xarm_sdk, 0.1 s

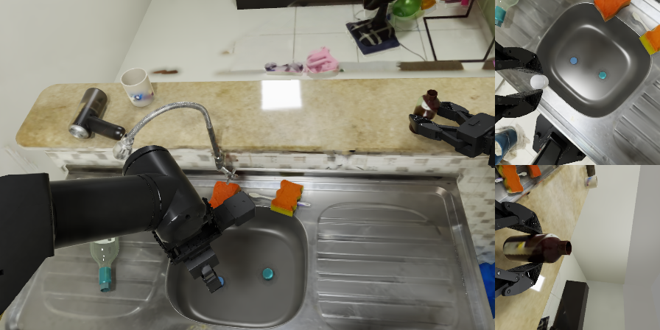R 754 -255 397, 74 62 -26, 64 -77 0, 48. L 369 206 288, 0 0 -100, -78 -63 0, 27. Camera 97 10 1067, 59 15 -80, 10 -99 -11
right.set_servo_cartesian([753.6, -255.5, 397.0, 179.8, -74.8, 40.1])
right.set_gripper_position(439)
left.set_servo_cartesian([368.6, 206.1, 288.2, 179.8, -0.1, -50.9])
left.set_gripper_position(245)

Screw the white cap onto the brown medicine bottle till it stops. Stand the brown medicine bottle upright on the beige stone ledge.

right.set_servo_cartesian([753.6, -255.4, 397.0, 179.8, -74.9, 40.2])
right.set_gripper_position(38)
left.set_servo_cartesian([368.6, 209.0, 289.9, 179.7, -0.1, -50.2])
left.set_gripper_position(0)
